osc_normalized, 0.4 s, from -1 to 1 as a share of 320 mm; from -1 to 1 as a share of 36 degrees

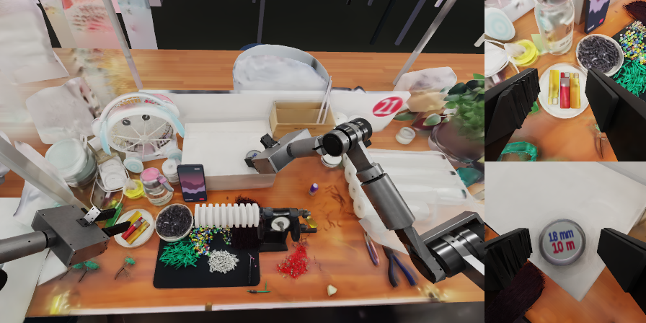R 609 -37 155, 47 39 -79, 64 -77 0, 72. L 431 361 104, 51 -41 -76, -63 -78 0, 51. Camera 186 50 749, 56 -5 -83, -3 -100 3

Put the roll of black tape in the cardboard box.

[0.034, 0.018, -0.048, 0.002, 0.000, -0.004, -1.00, 0.000, 0.000, 0.000, 0.000, 0.000, 0.000, -0.40]
